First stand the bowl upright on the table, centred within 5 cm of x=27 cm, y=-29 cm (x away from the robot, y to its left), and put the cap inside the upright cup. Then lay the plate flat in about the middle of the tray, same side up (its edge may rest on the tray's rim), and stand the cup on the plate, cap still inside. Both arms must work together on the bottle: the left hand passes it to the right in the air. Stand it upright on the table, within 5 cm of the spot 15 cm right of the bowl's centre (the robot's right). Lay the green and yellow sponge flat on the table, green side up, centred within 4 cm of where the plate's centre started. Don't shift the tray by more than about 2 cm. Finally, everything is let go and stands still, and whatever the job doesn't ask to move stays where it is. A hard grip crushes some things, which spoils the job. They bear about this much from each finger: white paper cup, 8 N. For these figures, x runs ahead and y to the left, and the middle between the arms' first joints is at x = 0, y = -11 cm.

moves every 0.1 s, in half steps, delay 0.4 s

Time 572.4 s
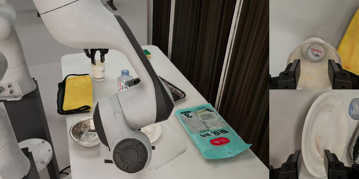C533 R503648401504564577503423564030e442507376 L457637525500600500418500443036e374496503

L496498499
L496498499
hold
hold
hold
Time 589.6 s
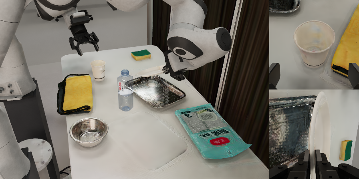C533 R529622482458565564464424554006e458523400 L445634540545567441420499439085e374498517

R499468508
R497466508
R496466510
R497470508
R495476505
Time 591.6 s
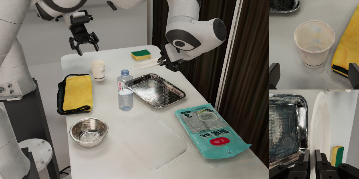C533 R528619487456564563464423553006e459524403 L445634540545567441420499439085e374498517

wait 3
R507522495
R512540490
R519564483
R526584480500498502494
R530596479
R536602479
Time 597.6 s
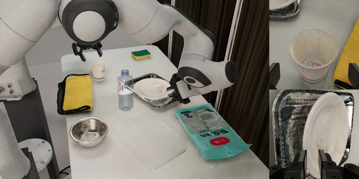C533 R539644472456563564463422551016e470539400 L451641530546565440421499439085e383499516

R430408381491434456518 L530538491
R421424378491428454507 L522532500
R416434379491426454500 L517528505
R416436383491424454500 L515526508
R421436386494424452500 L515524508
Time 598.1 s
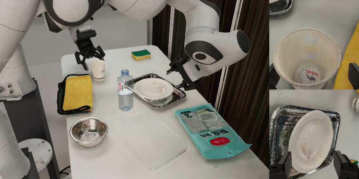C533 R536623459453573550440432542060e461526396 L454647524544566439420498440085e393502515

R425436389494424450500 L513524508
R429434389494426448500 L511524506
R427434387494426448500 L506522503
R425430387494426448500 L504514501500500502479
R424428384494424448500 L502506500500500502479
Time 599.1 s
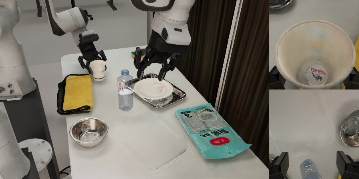C533 R511598417481598504409483463060e413498385 L456652525544568441420500440064e400504514

R493488479500486488500 L498492500
R507496493501494494500 L498492502
R515500496 L498492502
R519500497 L498492502
R519498497 L498492500
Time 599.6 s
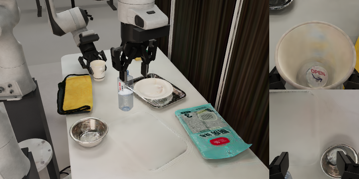C533 R500589404499600500419499441060e389497379 L457652525544567441420499440064e400505514

R517498497 L498494500
R512498500 L496496497
R510500502 L495498495
R507500505 L495500495
R507500505 L494500497
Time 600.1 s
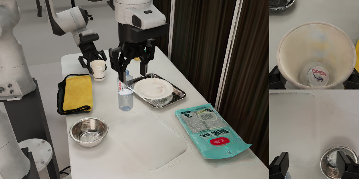C533 R501589403500600500420500440060e387497378 L457651525545567441420500440064e399504514

R505498505 L496500497
hold
hold
hold
R494498499
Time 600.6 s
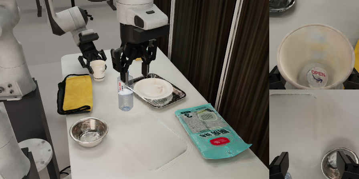C533 R502590404500600500420500440060e388497378 L457650525545567441420500440064e399504514

R494500499
R494500499
R494500499
R494500499
R494500499
R496498499
R496498499
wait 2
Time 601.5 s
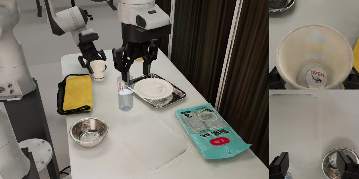C533 R503589404500600500420500440060e389497378 L456650525545567440420500440064e398504514

L500490502
L500478502
L500464500
L502454500
L501432496
L501412494
L528410480
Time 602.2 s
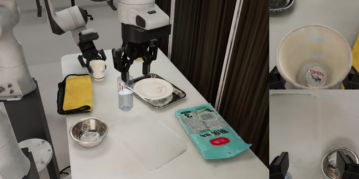C533 R502590404499600500420499440060e389497378 L456649525543567440420499440064e395503514

L554414466
L583444449
L604478436
L620504432
L636520437
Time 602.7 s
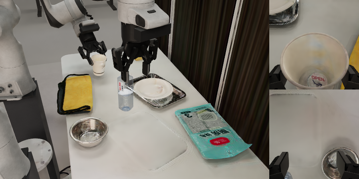C533 R502589404500600500420500440060e389497378 L460635525545567441420499439064e384499513

L643532442
L646540447
L648544447
L650544447
L651542445
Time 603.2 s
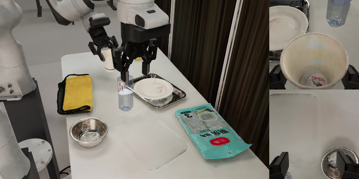C533 R502589404499600500420499440060e388497378 L480628512545566440420501441064e385499509

L651540443
L649540441
L647540441
L624538449
L602538460
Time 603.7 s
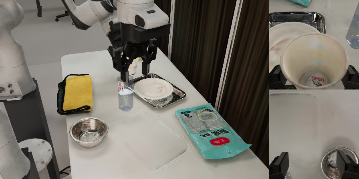C533 R502589404499600500420499440060e388497378 L501630504544567440419500441064e400504504

L569536475
L545532485
L528530490496496499500
L520526489496496499500
L516524488
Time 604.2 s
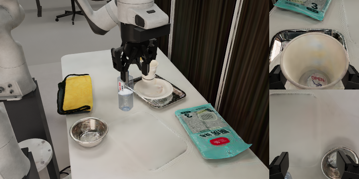C533 R502589404499600500420499440060e388497378 L519632496543568441419500441064e411510500

L512518490
L509510495
L504502499
L500496502
L498492502
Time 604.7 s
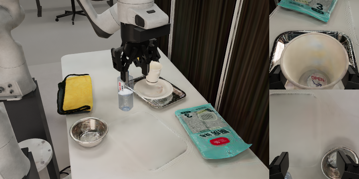C533 R502589404499600500420499440060e388497378 L522635495544567441420498439064e415513499

L496492501
L496494501
L496494501
L496494501
L496494501
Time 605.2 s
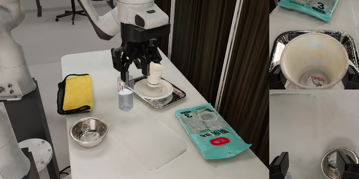C533 R502589404500600500420500440060e388497378 L523636495544567441420499440064e416514499

L496494501
L496494501
L494496501
L494498499
L492500499
L492500499
L494500499
L496500499
hold
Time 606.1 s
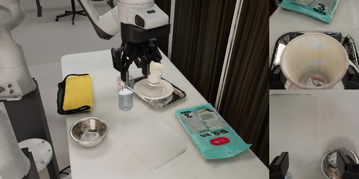C533 R502589404500600500420500440060e388497378 L523635495544567441420500440064e416513499

hold
hold
hold
L504522499
L511542498
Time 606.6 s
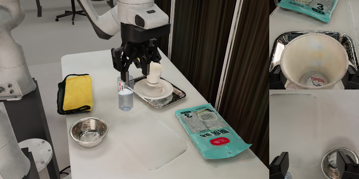C533 R502589404500600500420500440060e388497378 L523635495544567440420500440064e416514499

L511552498
L513560496
L515562496
L517556497
L516546499
L516538499
L518528499
L518522499
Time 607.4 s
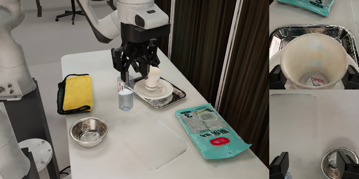C533 R502589404500600500420500440060e388497378 L521642494544567440420499440064e418515499

L520518499
L520516499
L521516497500498498521
L521516497500498498521
L518516499500500500519
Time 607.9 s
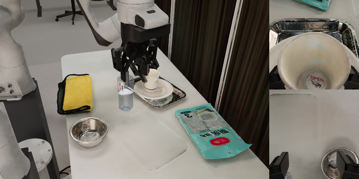C533 R502589404500600500420500440060e388497378 L520645495544567440420499440064e420517499

L514516500502500500505
L510512504
L504504503
hold
hold
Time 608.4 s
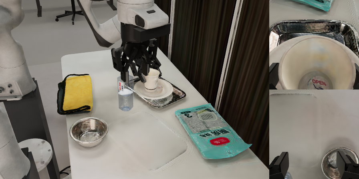C533 R502589404500600500420500440060e388497378 L523646494545567440420500440085e422518499

hold
L496498499
L496498499
L496498499
L496498497
L496498497
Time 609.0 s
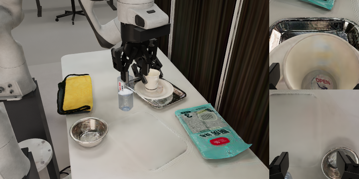C533 R502589404500600500420500440060e388497378 L523647494545567441420500440085e423519499

L496498497
L496498497
L496498497
L496498497
L496498499
L486496502
L475494506
L465488519
L456480531
L448460556
L439444575
L426414569496502497500
L413390551494506497500
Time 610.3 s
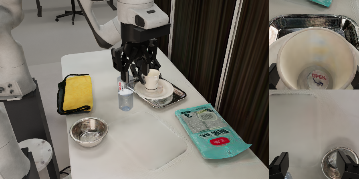C533 R502589404500600500420500440060e388497378 L520648495544568441420499440085e420517500

L389396496489506494500
L371412447483506491500
L353438405480506489500
L348454388480506487500
L360462390480504487500
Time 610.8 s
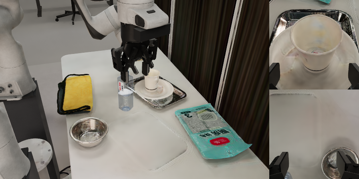C533 R502589404500600500420500440060e388497378 L511636506548566442422501437085e410510504

L373464398482504487500
L405464424484502487500
L432466444488502488500
L465472468491502491500
L487476482493502493500
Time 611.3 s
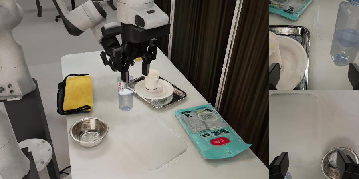C533 R502589404500600500420500440060e388497378 L484629487550556434421499439085e390500505

L500482490495500495500
L505486493
L505488495
L503488492
L503488494
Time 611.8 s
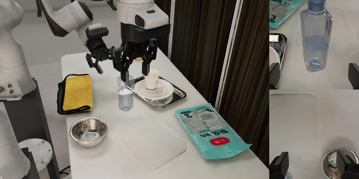C533 R502589404500600500420500440060e388497378 L477627483552552432420500439085e382498505

L503490496
L502492500
L502496502
hold
hold
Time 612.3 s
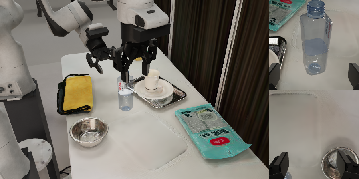C533 R502589404500600500420500440060e388497378 L478626482552550431420500440085e381498505

hold
hold
hold
hold
L509518483
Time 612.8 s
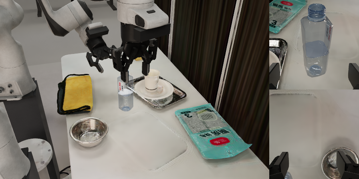C533 R502589404500600500420500440060e388497378 L478625482553550431421500439085e381497505

L522536467
L538560441
L551586423
L561590423503504505500
L566586428503506507500
L567572438503504507500
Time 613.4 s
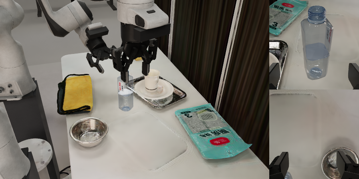C533 R502589404500600500420500440060e388497378 L479626479555548431421501438085e384498504

L564558445
L559544451
L550536455
L537530470
L527526482
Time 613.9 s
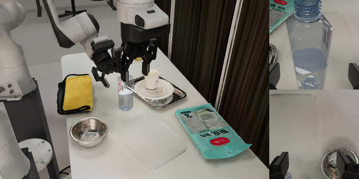C533 R502589404500600500420500440060e388497378 L487636466553549431421500439085e397502498

L519524493
L515522496
L513522496504500503460
L513520496502500502460
L511516496500500502460
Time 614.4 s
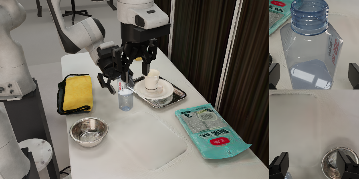C533 R502589404500600500420500440060e388497378 L491638461553549430420500440085e403505495

L508510499500500500460
L502506502500500500460
L495504505500500500460
L495504505500500500460
L495504505500500500460
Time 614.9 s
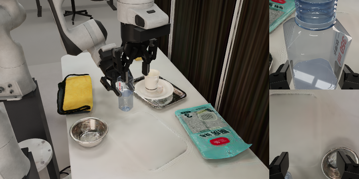C533 R502589404500600500420500440060e388497378 L494640460552550431420500440051e405506495

L495504505
L495504505
L495504505
L495504505
L495504505
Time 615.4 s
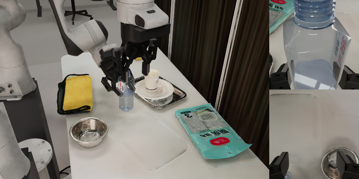C533 R502589404500600500420500440060e388497378 L494640460552550431420500440051e405507495

L495504505
L493504505
L493504505
L493504505
L493504505
L493504505
L493504505
R493498519 L493482503
R485496540 L494458501
R476494571 L490428484
R468494596 L489398466
R461492613 L484382426
R458490623 L477376395
R458486623506500501500 L470394396
R460484621506500501500 L470416410
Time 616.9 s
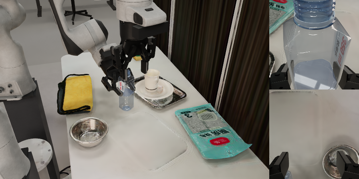C533 R501589410500600498420499440060e388497379 L494638460553551432421501439050e403505495

R462484620508500503500 L474440445
R463486618508500503500 L481454477
R470490598507500505500 L489462494494496501490
R479494582507500507500 L490462498494496501490
R489498555507500507500 L492460497494496499490
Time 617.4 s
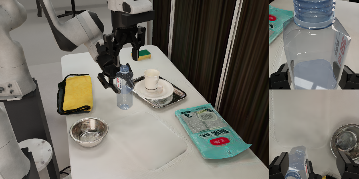C533 R493588432503600497420500439060e387497381 L492627443551552431419501441050e394502493

R496500536505502509500 L492458497494498499490
R498502524505502509500 L492460497
R498502522505502509500 L492464497
R497502520505500509500 L494474497
R497500520505500509500 L496486497
